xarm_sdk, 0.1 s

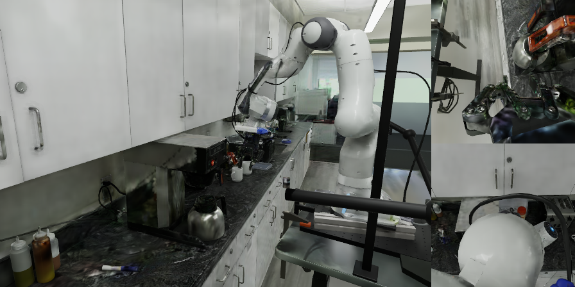R 463 -55 307, 2 47 -88, 100 3 4, 50. Camera -89 1089 699, 52 -83 -22, -85 -53 0
arm.set_servo_cartesian([463.1, -55.0, 307.1, 177.1, -27.7, 93.3])
arm.set_gripper_position(480)

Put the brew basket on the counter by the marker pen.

arm.set_servo_cartesian([459.9, -36.8, 303.9, 177.7, -37.6, 82.3])
arm.set_gripper_position(478)
